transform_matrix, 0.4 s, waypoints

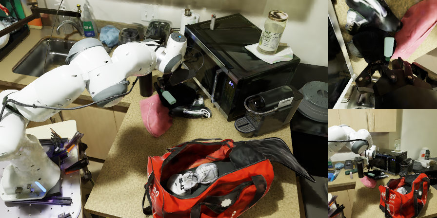R 631 353 110, -6 20 -98, -96 -28 0, 58. Camera 319 -641 1059, 19 65 -73, 96 -28 0
matrix: 0.270 -0.961 -0.056 0.631 -0.941 -0.276 0.197 0.353 -0.205 0.000 -0.979 0.110; gripper: 0.058

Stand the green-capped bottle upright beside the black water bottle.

matrix: 0.266 -0.962 -0.056 0.629 -0.941 -0.272 0.199 0.354 -0.207 0.000 -0.978 0.043
